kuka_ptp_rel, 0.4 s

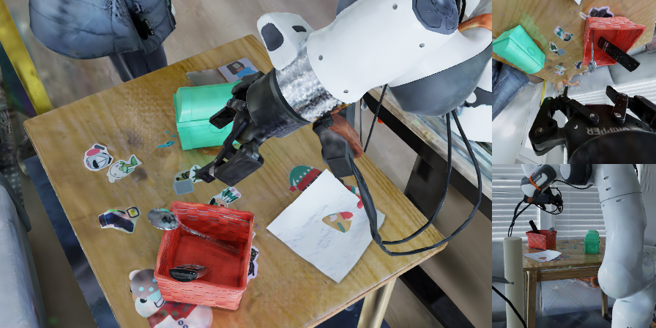R joints 32 17 -22 -87 -33 126 68, 752 70 209, 51 -43 -75, 64 77 0, 87. Camera 968 502 783, -33 -53 -78, -85 53 1

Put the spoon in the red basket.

PTP_REL {A1 0.03, A2 0.16, A3 0.07, A4 0.04, A5 -0.01, A6 -0.13, A7 -0.13}
